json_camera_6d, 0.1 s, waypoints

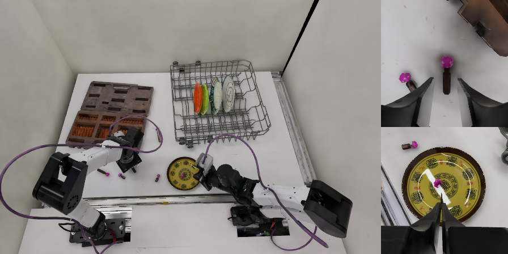R 21 200 959, -79 -19 58, 51 -72 46, 2. L -259 171 1020, -23 27 93, 78 -52 35, 35. Camera 984, 2 -53 -85
{"right": {"position": [0.021, 0.200, 0.959], "rotation": [-0.332, -0.664, -0.670, 0.510, -0.724, 0.464], "gripper": 0.002}, "left": {"position": [-0.259, 0.171, 1.020], "rotation": [-0.580, -0.810, 0.092, 0.781, -0.520, 0.347], "gripper": 0.035}}

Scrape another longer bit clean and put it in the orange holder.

{"right": {"position": [0.021, 0.200, 0.959], "rotation": [-0.340, -0.663, -0.667, 0.508, -0.726, 0.463], "gripper": 0.000}, "left": {"position": [-0.258, 0.173, 1.026], "rotation": [-0.562, -0.820, 0.105, 0.797, -0.503, 0.334], "gripper": 0.036}}
